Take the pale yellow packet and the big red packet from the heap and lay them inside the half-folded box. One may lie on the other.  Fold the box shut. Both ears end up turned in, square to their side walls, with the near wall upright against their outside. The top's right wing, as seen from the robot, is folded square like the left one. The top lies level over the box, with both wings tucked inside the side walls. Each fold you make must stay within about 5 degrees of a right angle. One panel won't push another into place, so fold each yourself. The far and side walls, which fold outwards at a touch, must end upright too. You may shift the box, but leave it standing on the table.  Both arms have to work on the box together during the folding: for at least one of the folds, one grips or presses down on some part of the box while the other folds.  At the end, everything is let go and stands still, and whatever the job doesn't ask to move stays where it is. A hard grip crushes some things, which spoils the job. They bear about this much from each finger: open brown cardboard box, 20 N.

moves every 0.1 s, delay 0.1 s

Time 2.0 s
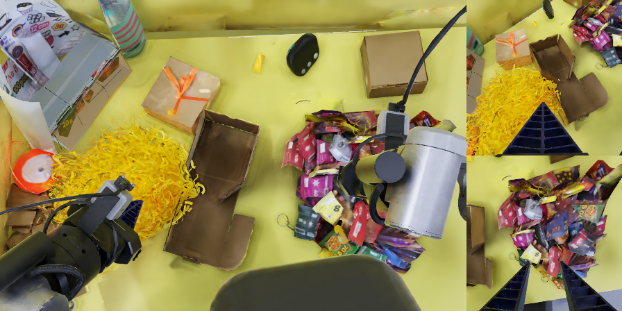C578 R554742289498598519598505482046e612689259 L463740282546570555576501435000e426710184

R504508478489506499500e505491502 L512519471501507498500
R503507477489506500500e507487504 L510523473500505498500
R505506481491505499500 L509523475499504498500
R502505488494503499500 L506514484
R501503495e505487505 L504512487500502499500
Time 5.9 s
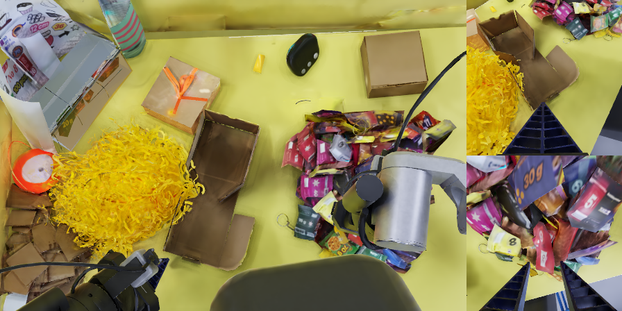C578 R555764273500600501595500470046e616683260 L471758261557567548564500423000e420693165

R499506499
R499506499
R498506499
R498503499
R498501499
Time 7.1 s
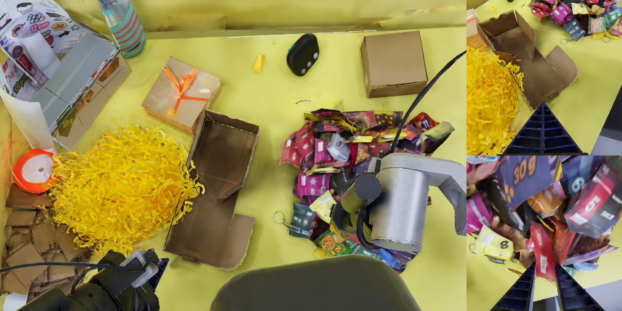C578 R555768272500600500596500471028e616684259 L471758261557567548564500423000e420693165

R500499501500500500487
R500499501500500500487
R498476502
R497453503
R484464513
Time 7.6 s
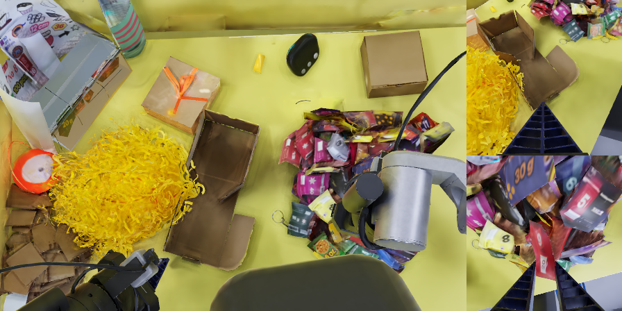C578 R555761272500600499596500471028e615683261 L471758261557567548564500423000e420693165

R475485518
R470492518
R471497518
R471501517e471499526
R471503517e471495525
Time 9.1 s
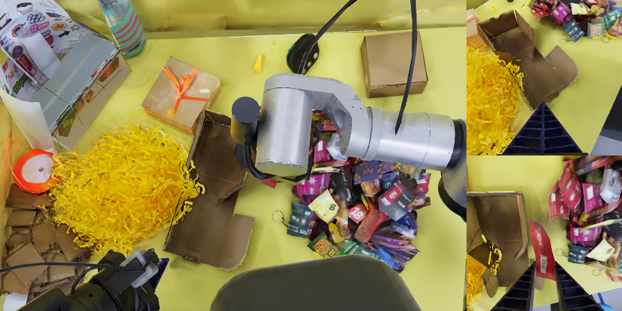C578 R515755297499600501596501471028e578682286 L471758261557567548564500423000e420693165

R476504515e471492508
R472502517e468490508
R484502513
R486503510
R486503509
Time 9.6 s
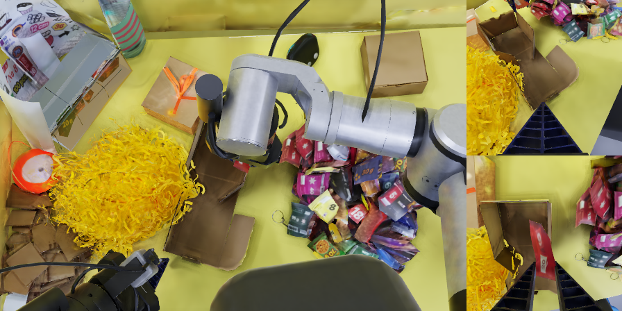C578 R503756304499600501596501471028e565679289 L471758261557567548564500423000e420693165

R486502508
R490502507
R492501505
R494501503
R495501502
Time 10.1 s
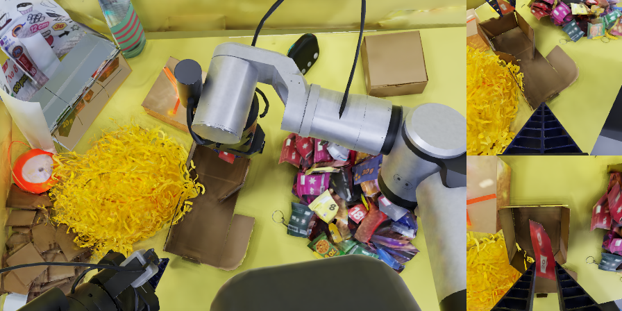C578 R497757308499600501596501471028e557678289 L471758261557567548564500423000e420693165

R495501502
R495501503
R496501502
R496501502
R497501501
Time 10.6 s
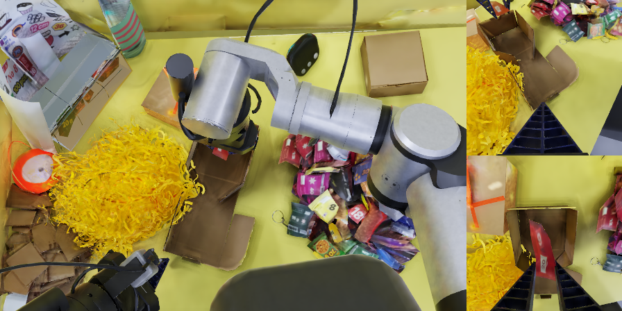C578 R495757309499600501596501471028e554678288 L471758261557567548564500423000e420693165

hold
hold
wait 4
R501515496
R501529493
R502528493
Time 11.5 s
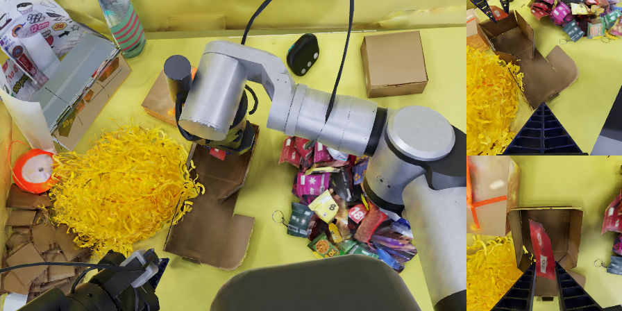C578 R494761309499600501596501471028e553679288 L471758261557567548564500423000e420693165

R502523497
R501522499
R502522498
R502513499
R502510499
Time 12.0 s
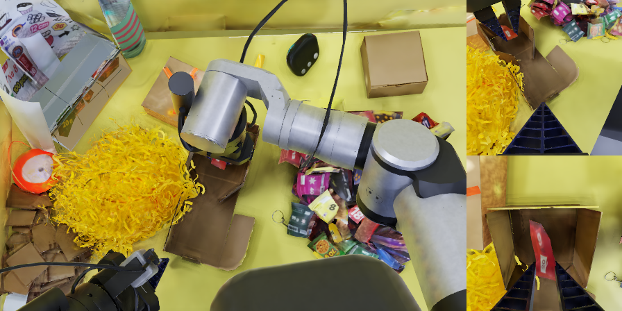C578 R494772308499600500596501471028e551684285 L471758261557567548564500423000e420693165

R501511500
R501512499
R502509500
R502508499
R501507499
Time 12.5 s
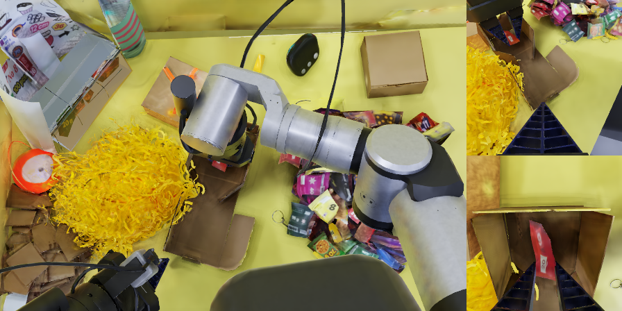C578 R494776308499600500596501471028e549686283 L471758261557567548564500423000e420693165

R501507499
R501507500
R502506500e497497501
R501504499e498496502
R503501503
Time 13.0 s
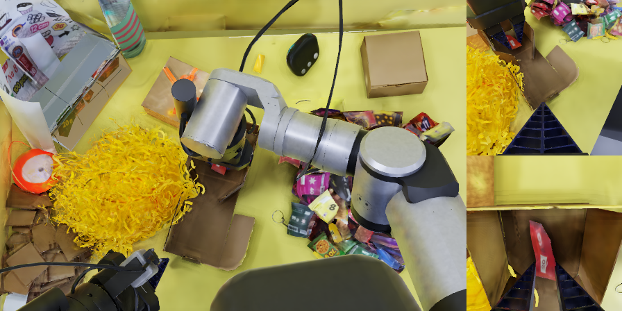C578 R494779307499600500596501472028e548686283 L471758261557567548564500423000e420693165

R503500502
R502500502
R502500501
hold
hold
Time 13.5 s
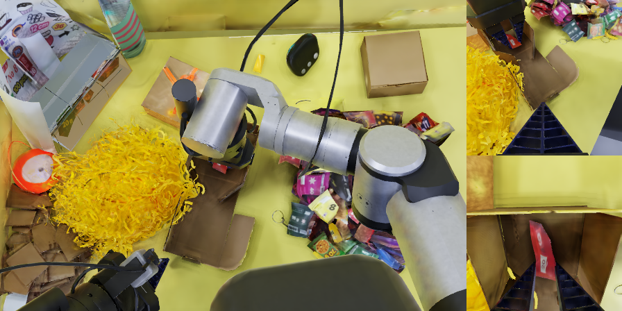C578 R494779307500600500596501471028e548685283 L471758261557567548564500423000e420693165

hold
R500500500500500500514
R500500500500500500514
R500500500500500500510
hold
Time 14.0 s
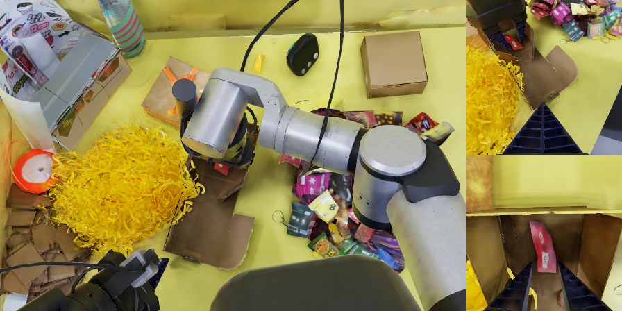C578 R494779307500600500596500471040e549685284 L471758261557567548564500423000e420693165

hold
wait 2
R500477500
R500454500
R499444501500497501500
R502445498500495501500
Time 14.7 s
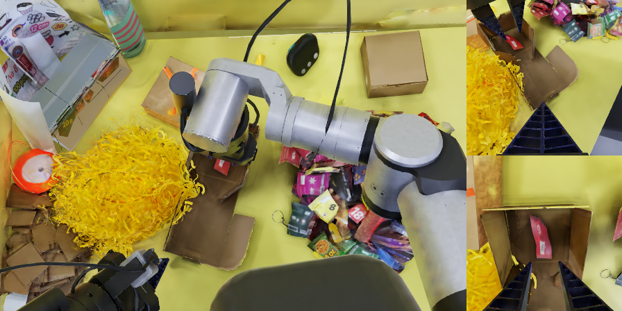C578 R495768307501600500596499471041e553681287 L471758261557567548564500423000e420693165

R513459493501489501500
R522474488501483501500
R527488484500482500500
R527494484500482500500
R528497483499481500500
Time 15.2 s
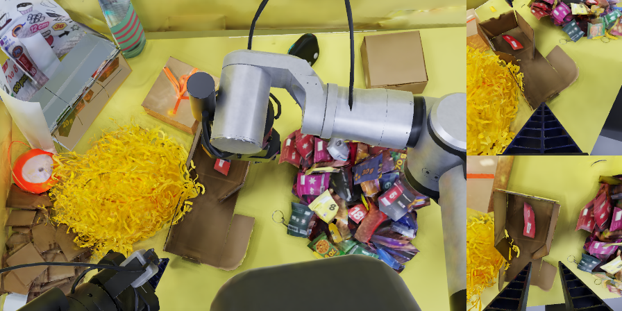C578 R505752303500600501600500495041e566674291 L471758261557567548564500423000e420693165

R528498483499481500500
R528499484500481500500
R528498484500481500500
R528498484500482500500
R528498484499482500500
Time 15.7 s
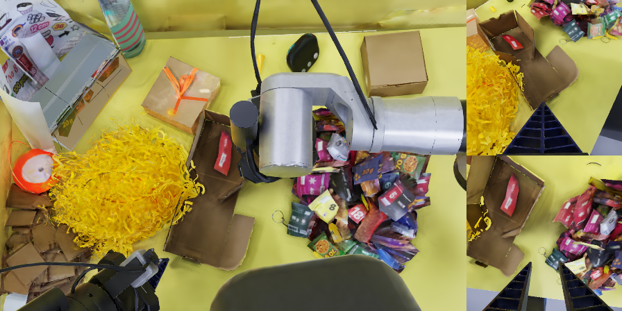C578 R520751295500600501595500530041e581672290 L471758261557567548564500423000e420693165

R528498484499482500500
R528498484500482500500
R516499490500489500500
R513500491500491500500
R516499490500488501500
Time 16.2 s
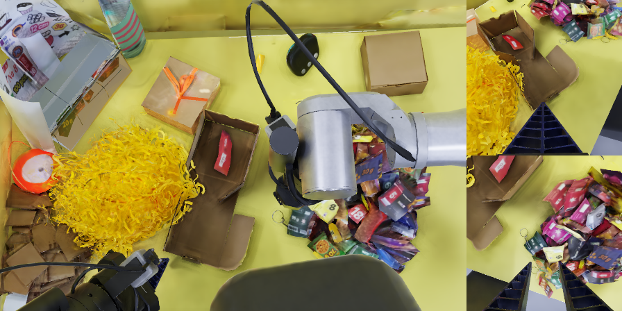C578 R533750289500600500584500555041e592669287 L471758261557567548564500423000e420693165

R518499490499489500500
R509499494500494500500
R507500495500495500500
R509500495500494500500
R509500495500494500500
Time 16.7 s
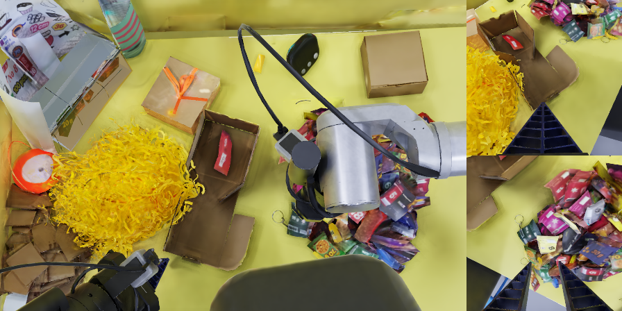C578 R539749285500600500574500567041e598666284 L471758261557567548564500423000e420693165

R506500496500495500500
R505500497500496500500
R505500497500497500500
R505500497500497500500
R505500497500496501500
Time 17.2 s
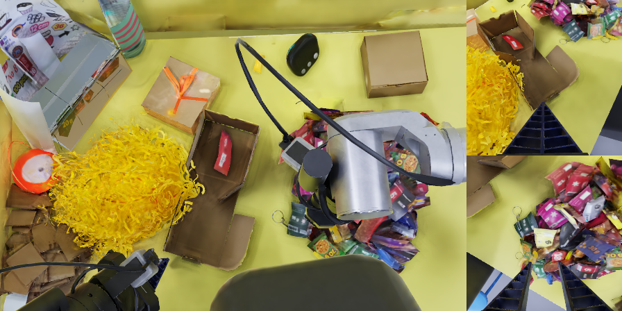C578 R542749284500600500569500572041e601665283 L471758261557567548564500423000e420693165

R504500497500497501500
R502500498
hold
hold
hold
R499515501500503500523
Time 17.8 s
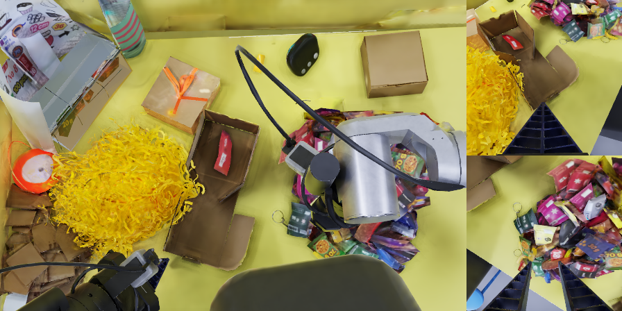C578 R544749283499600500567500574041e603665282 L471758261557567548564500423000e420693165

R497528502500506500523
R498526499499506499512
R499521499499504499500
R498519500
R499517499499502500500
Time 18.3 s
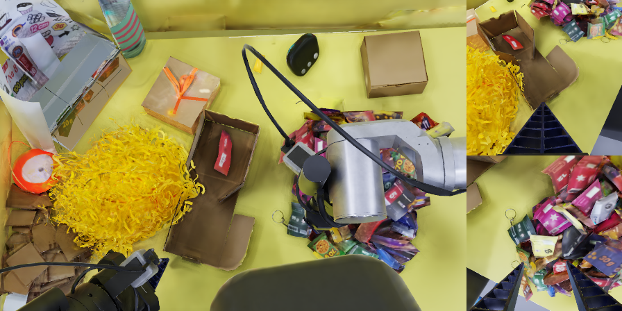C578 R543760284500600500572500569063e601671281 L471758261557567548564500423000e420693165

R499512499
R500510499
R499509499
R499508499
R499507500
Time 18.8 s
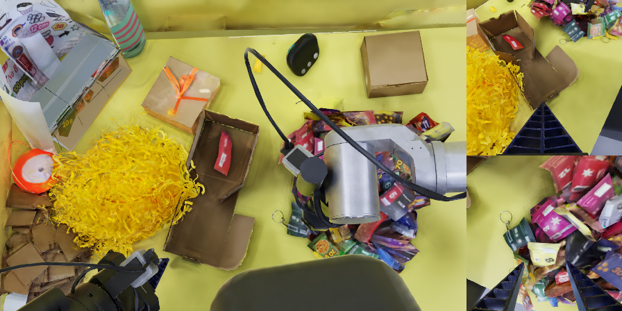C578 R543765283500600500573500568063e600674280 L471758261557567548564500423000e420693165

R499506500e500508496
R499506499e500508496
R498506500
R499504501
R499502500
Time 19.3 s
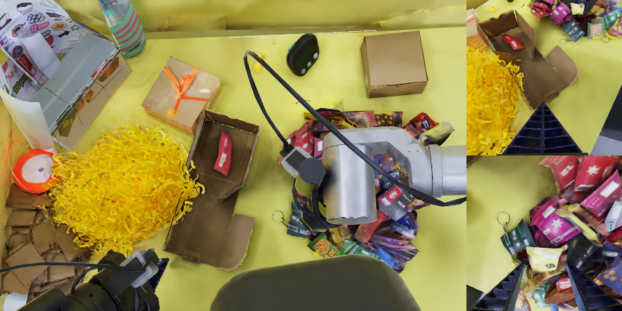C578 R543768283500600500573500568063e600677280 L471758261557567548564500423000e420693165

hold
hold
hold
R499501500500500500468
R499500499500500500468
R500500499500500500480
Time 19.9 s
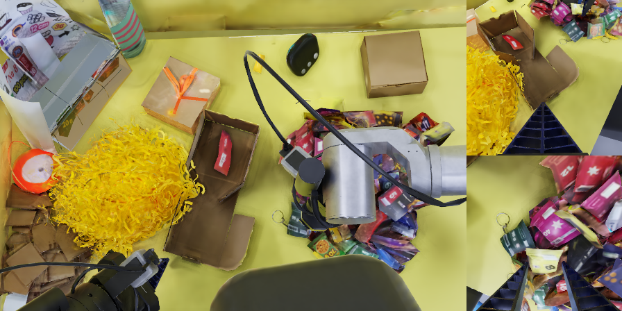C578 R543769284500600500573500568045e600677279 L471758261557567548564500423000e420693165

R499500499500500500492
R500500499500500500492
R500500499500500500492
R499478501
R498455501
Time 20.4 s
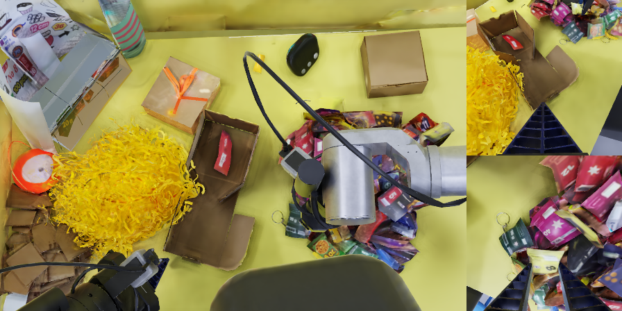C578 R543767283500600499573500568039e599677280 L471758261557567548564500423000e420693165

R483462512502503501490
R473481519502505501490
R472489518501505501490
R473494519501506500490
R470499519500507500490
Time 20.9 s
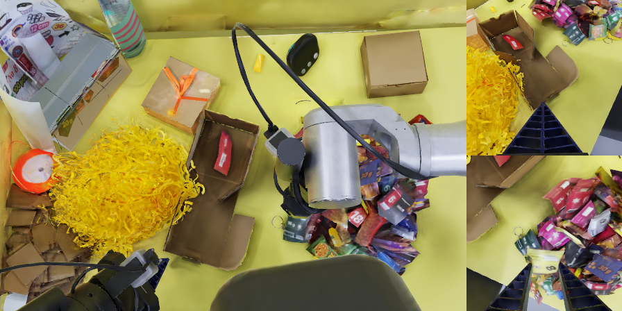C578 R533755288500600500578501563039e592673285 L471758261557567548564500423000e420693165

R469501520500507500490
R469501521501507500490
R469501520501507500490
R469500520501507500490
R469500520500507500490
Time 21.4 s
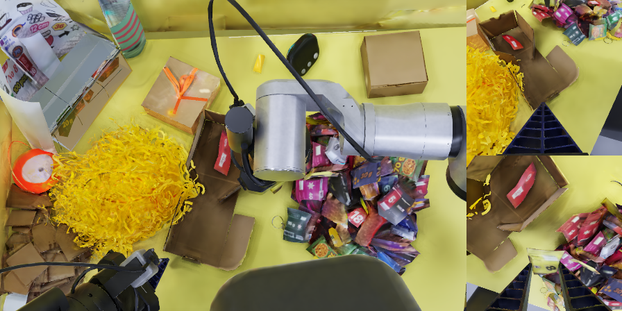C578 R517756297500600500585501553039e576675289 L471758261557567548564500423000e420693165

R469500519500507500490
R472501518501506500490
R482500513501504500490
R486499511500503500490
R485499511500503500490
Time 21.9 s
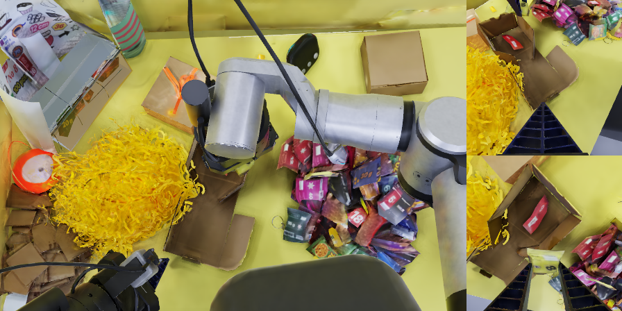C578 R504757304500600500589500545039e562676290 L471758261557567548564500423000e420693165

R485499510500504500490
R488499508501503500490
R490499507
R492499506500502501490
R494499506
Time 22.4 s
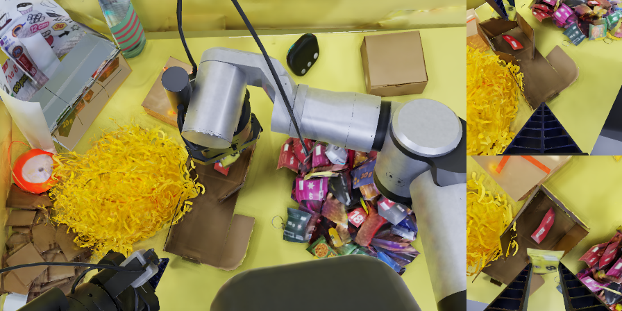C578 R498757307500600500591500541039e554675289 L471758261557567548564500423000e420693165

R494499505
R493499504500501500490
R493499504
R494498504
R497498503
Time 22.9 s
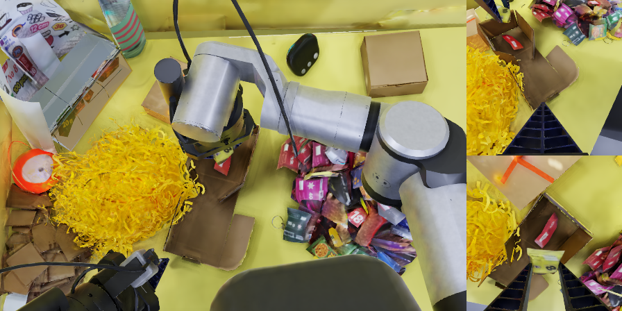C578 R495758309500600499592500539039e551675289 L471758261557567548564500423000e420693165

R498498502
R499499501
R499499501
R499498501
R499498501
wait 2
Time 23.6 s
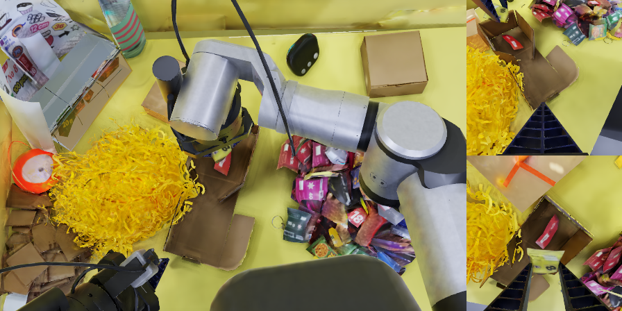C578 R494757310500600500592500539039e550675289 L471758261557567548564500423000e421694166

hold
R502512504 L513506505500503500500
R504525509 L526511510500506500500
R507528507 L528509511501506499500
R505527504 L526513511501505499500e498516522
R503528502 L525518511500505500500e497516524
R503522500 L518514508500504500500
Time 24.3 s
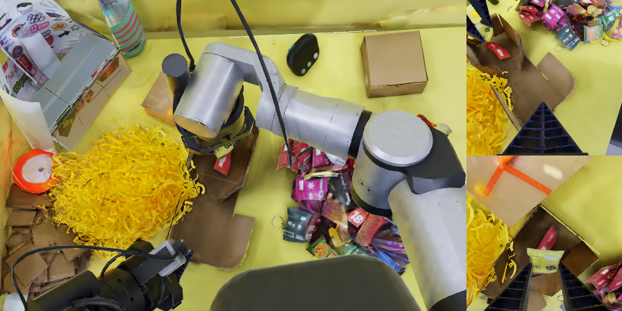C578 R495768313499600500592501539039e547679286 L482764264561567543558500418000e422701173

R503520500 L511513505
R501521500 L505516504
R502520499 L504515504e493502511
R502513500 L503510503e489499511
R502506499 L502509502
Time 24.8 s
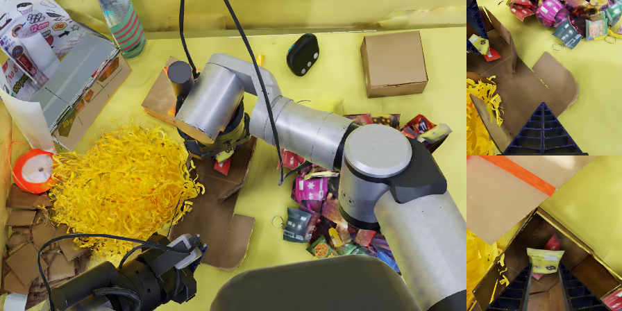C578 R495778313499600499592501539039e543683283 L487772266562566542556500417000e422705179

R502503499 L502509503
R501502500 L502508503
R502501500 L502505503e493500508
R501501500 L502504503e491498509
L501505502
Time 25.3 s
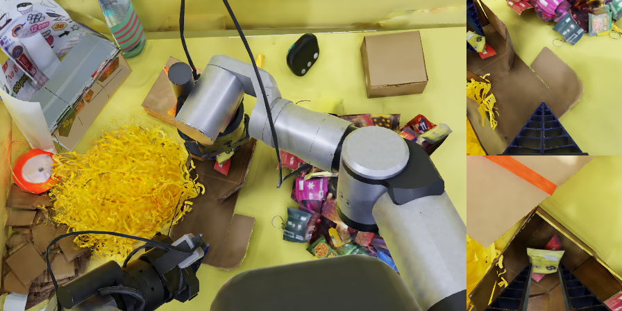C578 R495778313499600499592501539039e542683283 L488776267562566542556500417000e420705181

R502501500 L501505502
L501504503
L502503503
Re501495503 L502501503e494499506
Re501495503 L501500502e494498506
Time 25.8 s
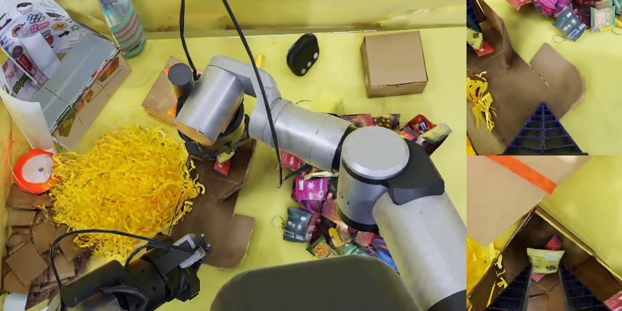C578 R496779313499600499592501539039e543683283 L488778267562567542556500417000e419705183

R501500502
hold
L500499502
L500499502
hold
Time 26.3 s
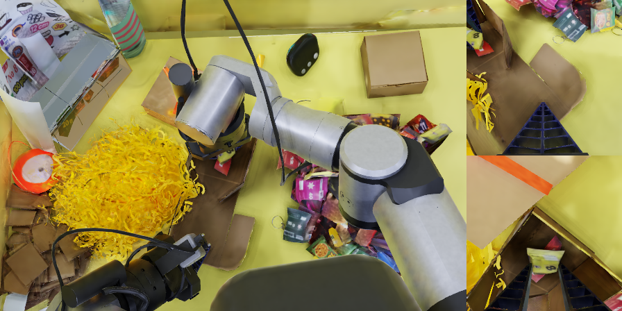C578 R496779313500600500592500539039e542682283 L488778267562567542556500417000e418705184

hold
hold
R500500500500501500514
R500500500500501500507
hold
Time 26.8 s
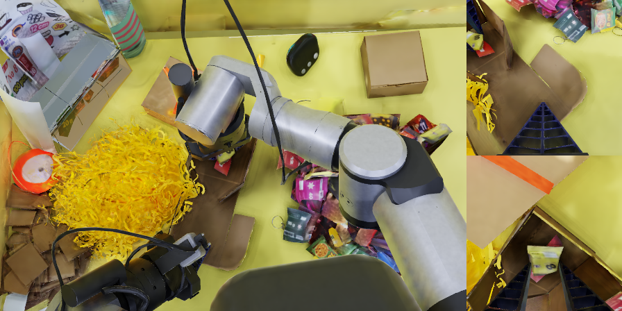C578 R496779313500600499592500539044e542682283 L488778267562566542556500417000e418705184

hold
hold
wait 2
R500485500 L500502500
R500470500 L500503500
R498464501 L500503500
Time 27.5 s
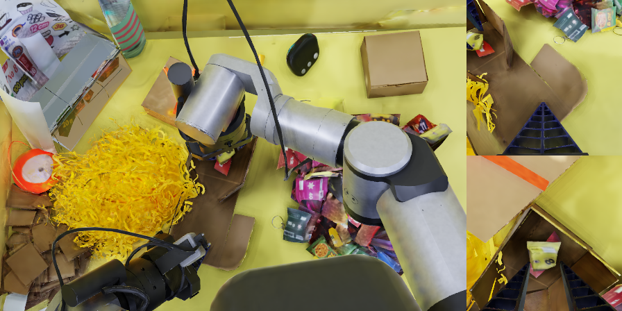C578 R497775313500600499593500538045e544681284 L488778267562567542556500417000e417705184

R494470491502506501500 L501504500
R493474484503513501500 L501505500
R492485478503513501500 L501505500e494499506
R492494479504514501500 L501505500e493498507
R494499477503515500500 L500504499
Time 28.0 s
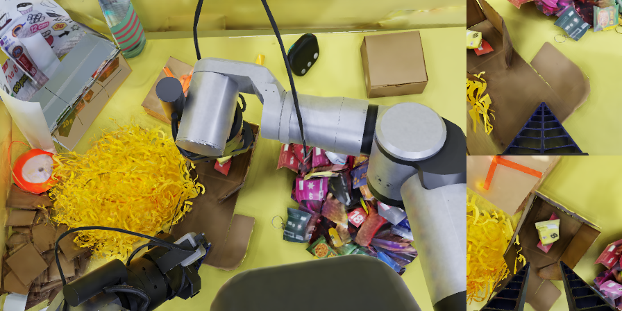C578 R494763306500600504598500519045e551676289 L488780268562566542556500417000e417705186

R495500477503515500500 L499504498
R494500477503515500500 L498504498
R494501477503515500500 L499504498
R493502476503515500500 L499504498
R494503475503515500500 L498504498
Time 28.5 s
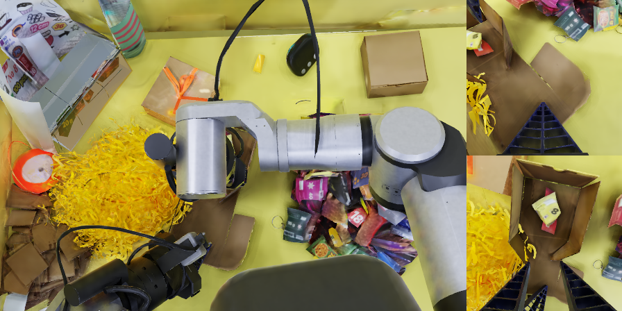C578 R491763295502599510599500487045e552679288 L489780268562566542556500417000e416705187

R495513480502511500500 L498504498
R496521486501507500500 L499503498
R498520490501506500500 L499503498
R499516495 L498504498e496498503
R500514498 L498504498e496498503
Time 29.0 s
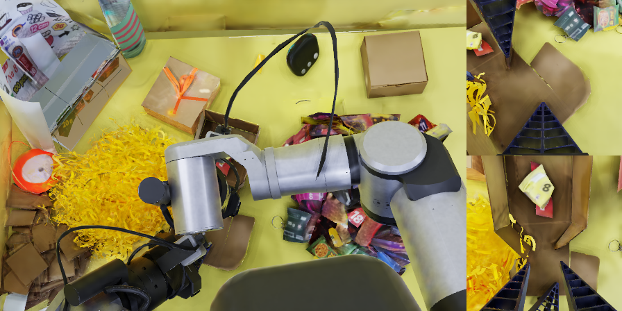C578 R489770288504599513595501470045e549684284 L489780268562566542556500417000e416705187

R501513500 L499503497
R500510499 L499503497
R500508499 L498504498
R500507499 L498504498
R500506499 L498504497
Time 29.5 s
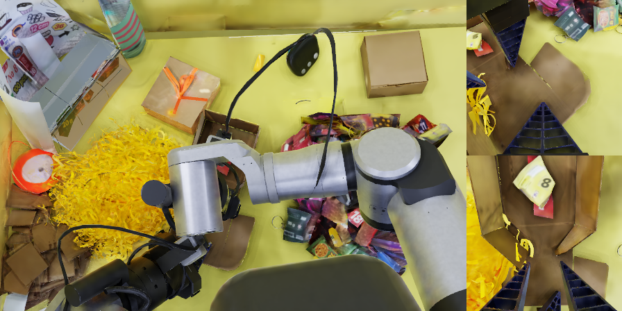C578 R489775288504599513595501469045e549686283 L489780268562566542556501417000e415704188

R499505499 L498504497
R499505499 L499504498
R500506499 L499504498
R500504499 L498504497
R500502499 L498504497
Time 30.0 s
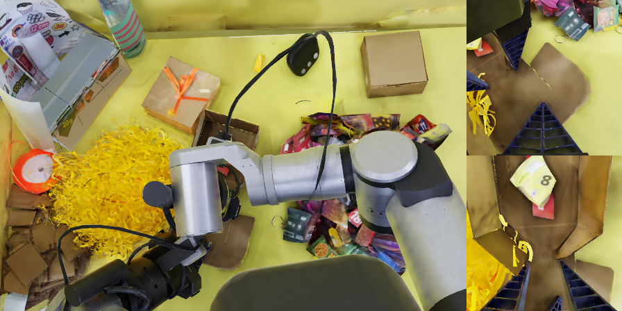C578 R489778288504599513595501469045e548687282 L489780268562566542556501417000e415704188

L498504498
L498503497
L498503497
L498504498
L498504498
L498504497
L498504497
L498504497
L498504497
L498504497
L498504498
L498504498
R501500510502500499500 L498504497
R503500518504500498500 L498504497
R502499515504500499500 L498504497
R502498514503500500500 L498504497
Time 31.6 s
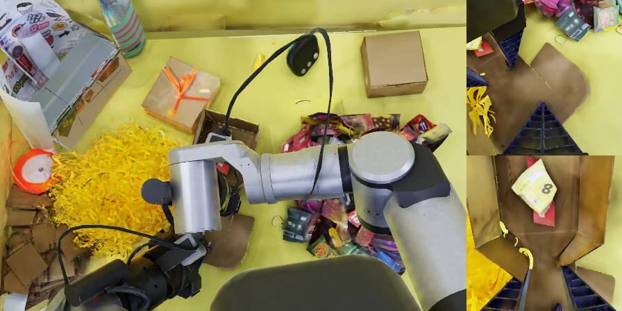C578 R489778291505599516595500470045e548687282 L489780268562565542556501417000e415704188

R503499513502500499500 L499504497
R504499514503501499500 L499504497
R503499510 L498503497
R503500508 L498503497
R503499508 L499503497
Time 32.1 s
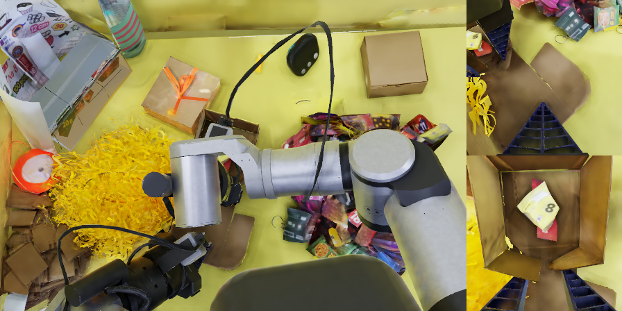C578 R490778296506598520595501470045e548686283 L489780268562566542556501417000e415704188

R503499508 L499503497
R502499508 L498503497
R502498509 L498503497
R501498507 L499503497
R501498505 L499503497
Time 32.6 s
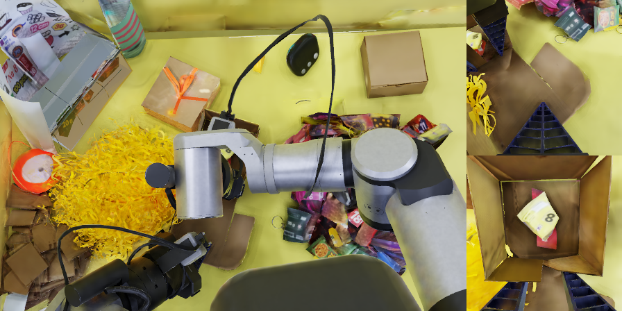C578 R491778299506598520595500470045e548686283 L489780268562566542556501417000e415704188

R500499503 L498503497
R500499502 L498503497
R500498502 L499503497
R500498502 L499503497
R500499502 L498503497
L498503497
L499503497
L499503497
L498503497
L498503497
L499503497
L499503497
R499499496 L498503497
R497498491 L498503497
R498483481 L492482493
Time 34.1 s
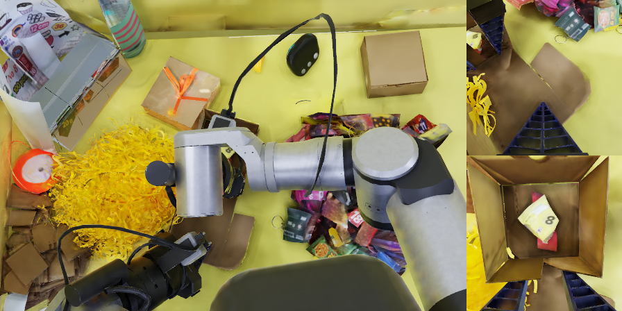C578 R491778299506598520595501469045e549686283 L489780268562566543556501417000e414703187

R500469471 L485461489499499501500
R503471472499498504500 L478465489501495500500
R507480474499498507500 L473481487501492499500
R512484475500499507500 L470489485499490499500
R510491474500498509500 L469491486499490500500
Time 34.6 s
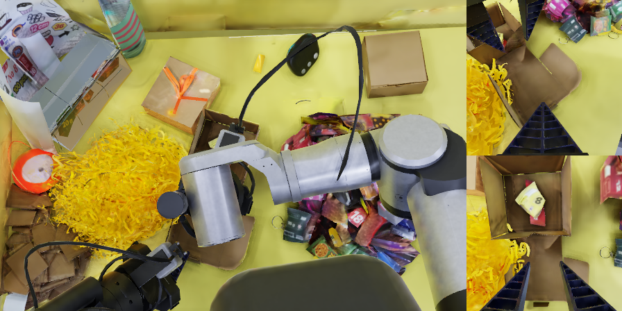C578 R494765289500598522595507469045e557683286 L477768263558566547562501422000e409693178

R511499475499498510500 L468492486500490500500
R513503474499498510500 L469493485500490500500
R508503481499498506500 L482496490499494500500
R509503478498498507500 L495499496
R510502477499499510500
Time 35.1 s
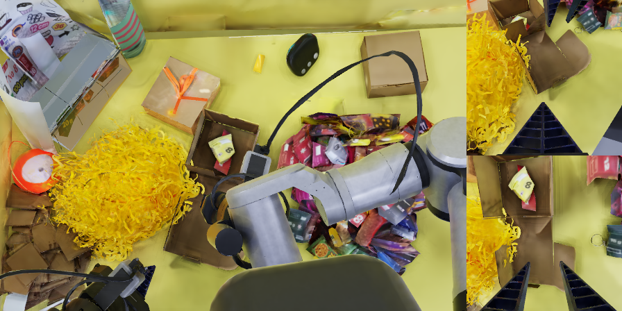C578 R498764281483596523593523471045e572685285 L464765258551567554572501431000e406680170

R514505474498499508500e533513484
R507503481498499505500e518510489
R505502484498499504500
R505501485499499505500
R507503484499499504500
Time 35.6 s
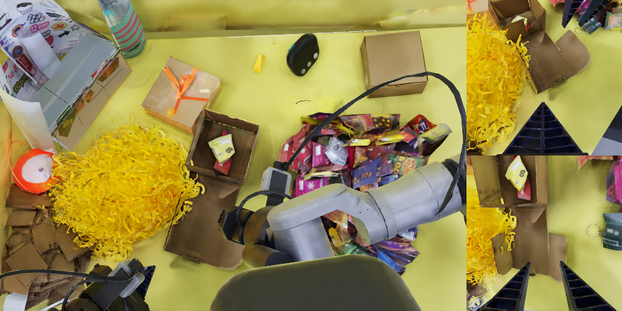C578 R502764275471593524589535472045e585688281 L464765258551567554573501431000e406680170

R505503485499499504500
R505503487498500503500
R505503488498500502500
R503502489
R503502488498499502500
